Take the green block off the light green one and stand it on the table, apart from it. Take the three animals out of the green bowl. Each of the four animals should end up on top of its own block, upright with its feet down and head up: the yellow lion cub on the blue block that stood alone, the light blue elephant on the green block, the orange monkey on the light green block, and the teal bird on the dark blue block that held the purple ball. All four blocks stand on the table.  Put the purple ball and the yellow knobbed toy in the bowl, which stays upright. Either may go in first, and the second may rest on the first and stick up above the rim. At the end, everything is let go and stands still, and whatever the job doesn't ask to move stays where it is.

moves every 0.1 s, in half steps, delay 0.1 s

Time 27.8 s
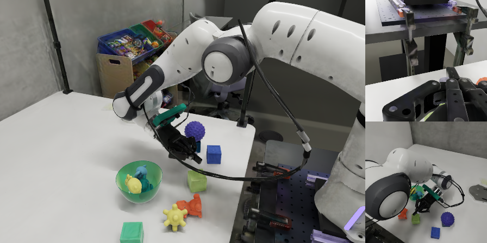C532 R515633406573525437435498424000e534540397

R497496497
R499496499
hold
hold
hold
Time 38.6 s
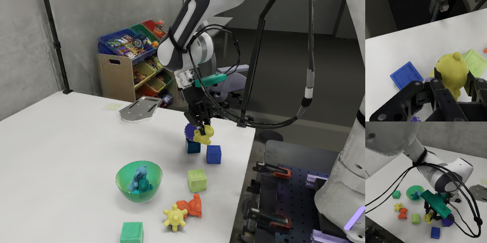C532 R523622431533586460438488423032e554483387

R543518539497488489490
R538514535497490489490
R534510531497490489490
R531508528498492490490
R528506526498492490490
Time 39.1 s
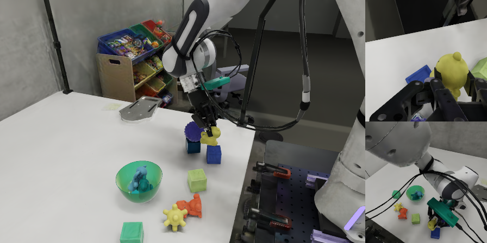C532 R529627436537583459442487420032e553488392

R527504524498494490490
R525502523498494490490
R524500524500494492490
R525500523500494492490
R521498519500496492490
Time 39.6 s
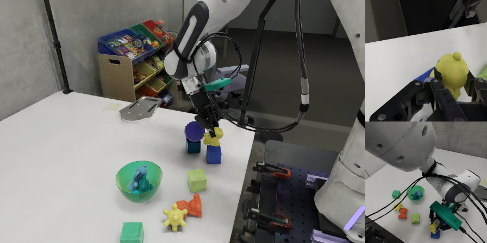C532 R532629439539582459443487419032e552490394

R516496515500496492490
R513494512500498492490
R512492511501498493490
R512490511501498493490
R512490511501498493490
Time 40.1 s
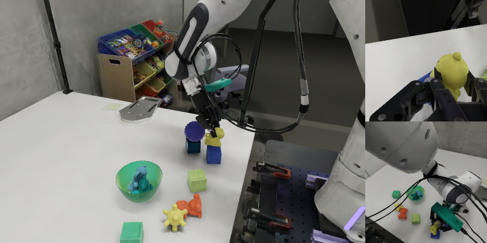C532 R533630439540582459444487418032e552491394

R509492511500498494490
R505496507
hold
hold
hold
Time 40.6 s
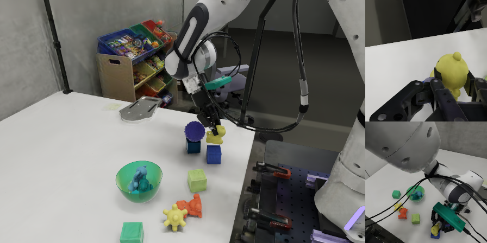C532 R534629441542581459444488418032e552491395

hold
hold
hold
hold
hold
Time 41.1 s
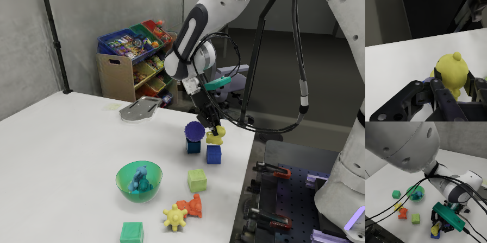C532 R534629441543581459444488418032e551492395

hold
R500516497
R498532496501500499490
R498542496
R496548499
R493540502
R492528503
R490516505
